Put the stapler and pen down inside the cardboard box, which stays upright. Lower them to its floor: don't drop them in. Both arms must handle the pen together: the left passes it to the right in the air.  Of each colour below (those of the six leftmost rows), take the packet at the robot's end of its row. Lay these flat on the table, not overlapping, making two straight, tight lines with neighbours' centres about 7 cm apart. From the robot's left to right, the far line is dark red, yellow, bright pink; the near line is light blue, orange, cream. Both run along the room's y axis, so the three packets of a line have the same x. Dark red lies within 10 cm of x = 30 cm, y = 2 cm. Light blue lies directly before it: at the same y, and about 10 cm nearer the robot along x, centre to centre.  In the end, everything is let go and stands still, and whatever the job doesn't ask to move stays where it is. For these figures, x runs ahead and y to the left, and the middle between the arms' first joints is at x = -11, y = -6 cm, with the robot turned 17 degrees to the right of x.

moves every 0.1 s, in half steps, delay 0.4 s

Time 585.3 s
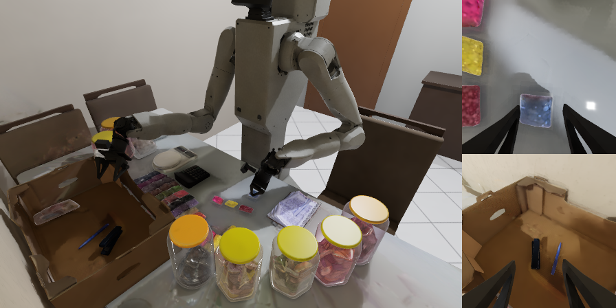C535 R387649426486550415401500516059e466656547 L525700467467593518540497592056e637655510

L338496406500524504505e345524362
L318496396502526504507e326514352
L301494384499528506505e309502343
L297498382501530506506e303490344
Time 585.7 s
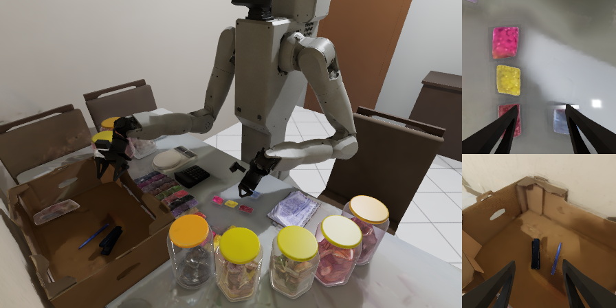C535 R387649426486550415401500516059e466656547 L512696458467592519546498589063e625660498

L292500379502530504505e297478346
L305502387500528504505e310470359
L319502394500528504500e323464370
L343500408500522504500e347462386
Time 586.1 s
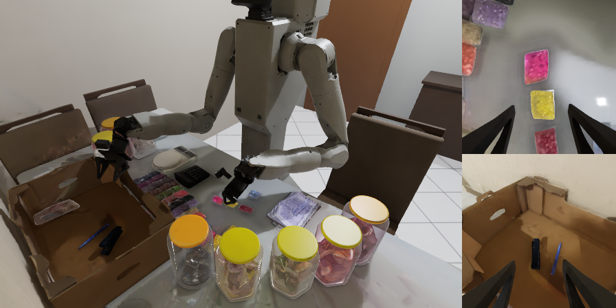C535 R387649426486550415401500516059e466656547 L494697448467592523555498584071e608663483

L368498420498518504500e374462405
L403494437498512504500e408470430
L436490454498508502500e438478452
L468488473e470488477
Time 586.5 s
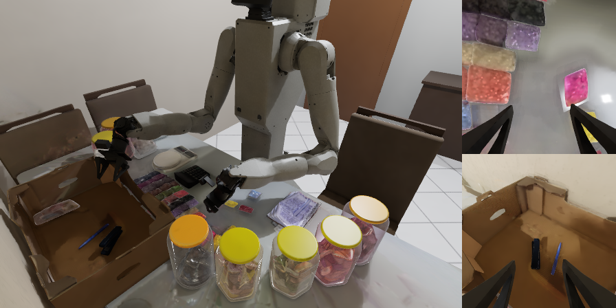C535 R387649426486550415401500516059e466656547 L479699440469591527562497579074e593662472

L493496493
L500502504
L500502504
hold
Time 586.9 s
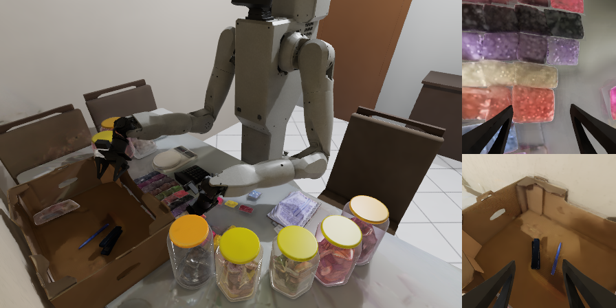C535 R387649426486550415401500516059e466656547 L465699431470591529567499574074e580658462

hold
hold
L500508502
L500518502
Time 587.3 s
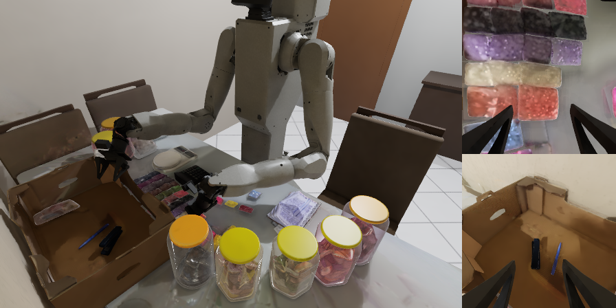C535 R387649426486550415401500516059e466656547 L465699431470591528567499574074e579658462

L500522500
L502524500
L502524500e509496493
L500524500e509496491
L502522498
L505520488
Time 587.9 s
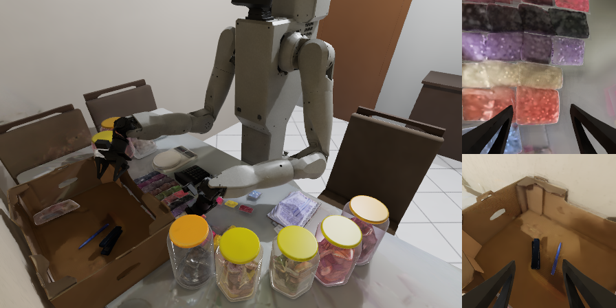C535 R387649426486550415401500516059e466656547 L465701431469591528567499574074e579658462

L503512488498498500470
L503506494500498500470
L505504494500498500483
L504502496500500498488
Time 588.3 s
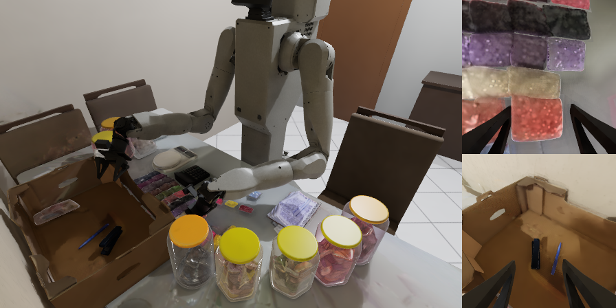C535 R387649426486550415401500516059e466656547 L464706434470590530568498574074e579658462

L504504496500500498488
L502502496500500500488
L502502496
L502504498
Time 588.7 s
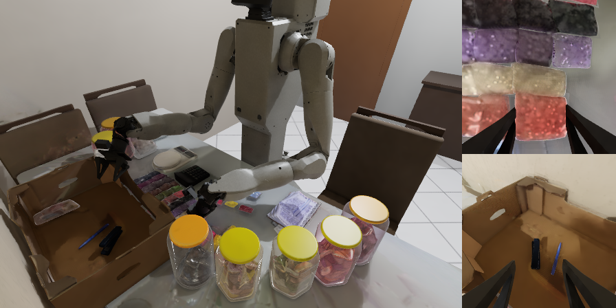C535 R387649426486550415401500516059e466656547 L464707433468590529567499574057e579658462

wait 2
L504478502500496498490
L506452503500494498490
L524432520498490500490
L539420536498486504490
L570450566500486502490
L595492589500488498490e619508539
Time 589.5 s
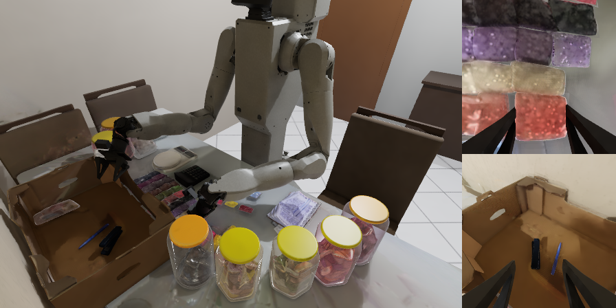C535 R387649426486550415401500516059e466656547 L465706433469590530566498575057e581658462

L608510602500488498490e629506557
L613510604502488498490
L608500600500484500490e621502591
L609494604500484502490e619498605
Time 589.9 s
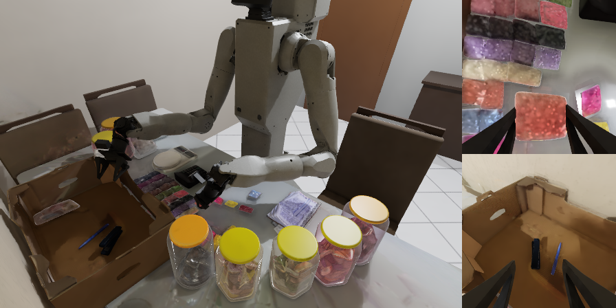C535 R387649426486550415401500516059e466656547 L475692442465590524557501582057e594659467

L605498604500484502490e612496614
L603502603502484500490e608492624
L592516590502486500490e592492624
L578526577502488500490e572492621
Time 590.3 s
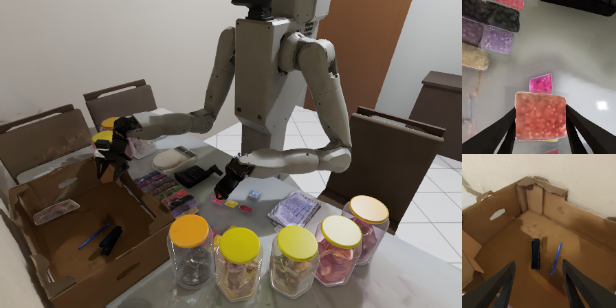C535 R387649426486550415401500516059e466656547 L491695457464591522551499586057e613660478

L555534559502492500490e547496606
L534536547e524500590
L513528531
L499516512
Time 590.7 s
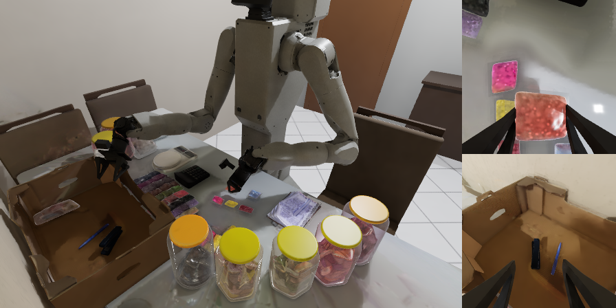C535 R387649426486550415401500516059e466656547 L504697467464591519545499589057e625659492

L494510495498500504504
L498508498e487506533
L500508500e485508537
L495504510
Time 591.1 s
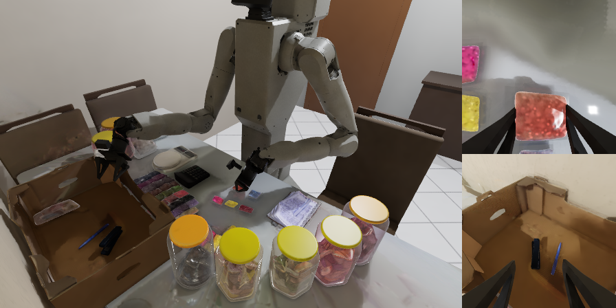C535 R387649426486550415401500516059e466656547 L509704474463591520544498590057e629659506

L493498513
L496496504
L496494500
L496494500
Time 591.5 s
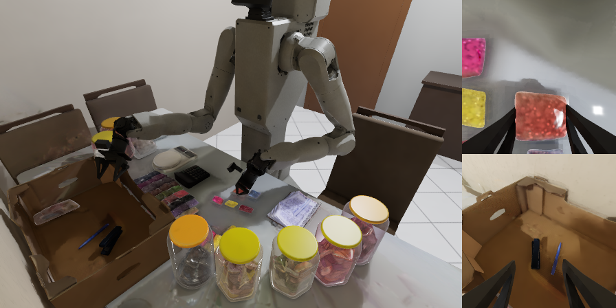C535 R387649426486550415401500516059e466656547 L509706473463591518543500590057e628660509

L496494502
L496494502
L496494500
L498496500
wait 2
L498500500500500500517
L498500500500500500517
L500476500500500500512
L498452498e490504505
